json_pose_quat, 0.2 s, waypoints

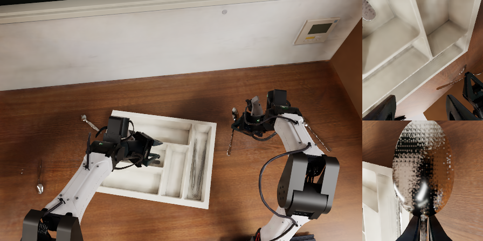R 419 -244 100, 32 56 -77, -13 -77 -62, 9. L 350 49 132, 19 -68 -71, 71 -41 57, 47. Camera 59 -16 917, 45 -3 -89, -10 -99 -2
{"right": {"position": [0.419, -0.244, 0.100], "rotation": [0.316, -0.932, 0.116, -0.131], "gripper": 0.009}, "left": {"position": [0.350, 0.049, 0.132], "rotation": [0.373, 0.836, 0.398, -0.066], "gripper": 0.047}}

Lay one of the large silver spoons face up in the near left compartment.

{"right": {"position": [0.415, -0.200, 0.147], "rotation": [0.444, -0.874, 0.138, -0.142], "gripper": 0.000}, "left": {"position": [0.345, 0.037, 0.168], "rotation": [0.463, 0.823, 0.323, -0.068]}}
